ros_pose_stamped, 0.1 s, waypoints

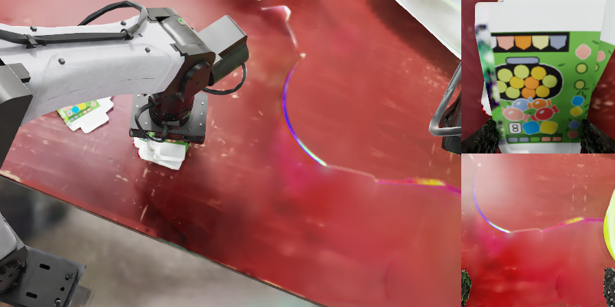R 274 -266 311, 47 0 -88, 2 -100 1, 94. L 263 78 42, 4 4 -100, 25 -97 -2, 59. Camera -1 -2 705, 37 -3 -93, 30 -94 15
right_pose: {position: {x: 0.2736, y: -0.2665, z: 0.3111}, orientation: {x: 0.971, y: 0.010, z: 0.240, w: 0.002}}
right_gripper: {position: 0.0940}
left_pose: {position: {x: 0.2627, y: 0.0780, z: 0.0421}, orientation: {x: -0.991, y: -0.128, z: -0.020, w: 0.015}}
left_gripper: {position: 0.0591}

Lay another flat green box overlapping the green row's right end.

right_pose: {position: {x: 0.2735, y: -0.2664, z: 0.3112}, orientation: {x: 0.971, y: 0.010, z: 0.240, w: 0.002}}
left_pose: {position: {x: 0.2639, y: 0.0461, z: 0.0262}, orientation: {x: -0.999, y: 0.015, z: 0.001, w: 0.037}}
left_gripper: {position: 0.0530}
